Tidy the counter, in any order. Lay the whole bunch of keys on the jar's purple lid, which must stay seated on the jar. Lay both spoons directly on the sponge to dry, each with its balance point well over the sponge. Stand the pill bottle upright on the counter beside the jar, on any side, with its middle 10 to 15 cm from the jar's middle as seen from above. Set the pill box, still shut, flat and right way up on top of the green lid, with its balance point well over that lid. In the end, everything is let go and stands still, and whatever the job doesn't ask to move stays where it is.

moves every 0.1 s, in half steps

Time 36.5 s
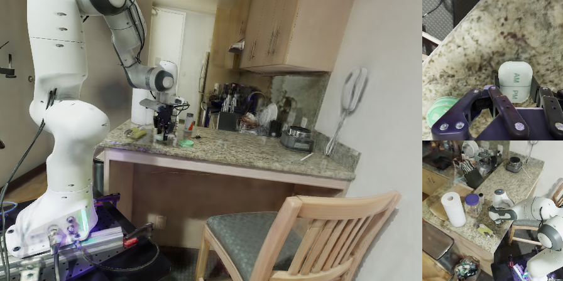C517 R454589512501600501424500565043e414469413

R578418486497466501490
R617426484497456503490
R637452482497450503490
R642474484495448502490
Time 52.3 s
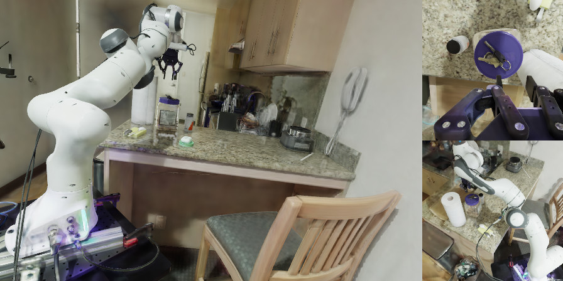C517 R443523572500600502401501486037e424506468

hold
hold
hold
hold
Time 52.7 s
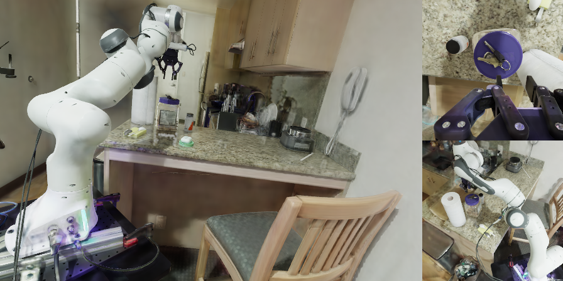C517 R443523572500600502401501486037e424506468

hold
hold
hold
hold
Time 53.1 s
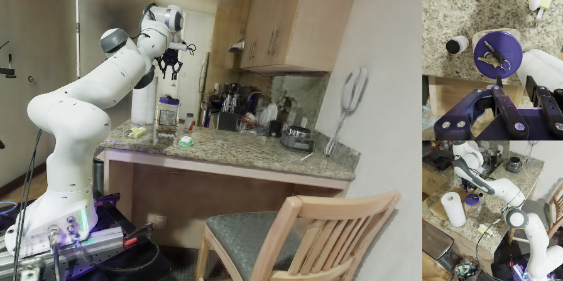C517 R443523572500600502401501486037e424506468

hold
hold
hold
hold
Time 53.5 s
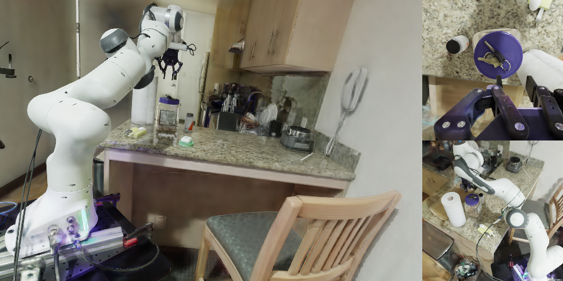C517 R443523572500600502401501485037e424506468

done
